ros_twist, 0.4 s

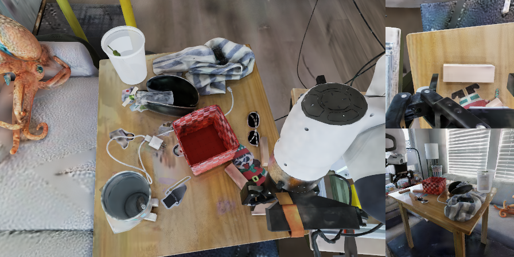R 293 238 45, -2 19 -98, 99 10 0, 87. Camera 461 357 649, 3 -45 -89, -100 -7 0

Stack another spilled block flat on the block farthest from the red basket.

twist: {linear: {x: 0.095, y: -0.096, z: 0.045}, angular: {x: -0.24, y: -0.11, z: 0.90}}
gripper: {position: 0.054}
